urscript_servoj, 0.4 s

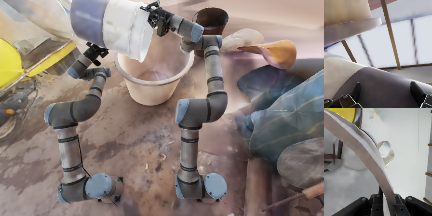R joints 89 -48 31 -188 -28 294, 736 60 732, 43 88 20, -5 -19 98, 10. L joints 97 -38 50 -221 -137 -184, 835 351 515, 69 -64 33, 57 77 29, 88. Camera -88 -49 1058, 56 2 -83, 0 -100 -2
servoj([1.5601, -0.8306, 0.5440, -3.2841, -0.4849, 5.1278]) # right
rq_move(227) # right
servoj([1.6998, -0.6592, 0.8761, -3.8578, -2.3839, -3.2153]) # left
rq_move(0) # left

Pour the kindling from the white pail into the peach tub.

servoj([1.4985, -0.7764, 0.5550, -3.6498, -0.5394, 5.4309]) # right
rq_move(255) # right
servoj([1.6894, -0.6051, 0.6143, -3.5304, -2.4729, -2.9812]) # left
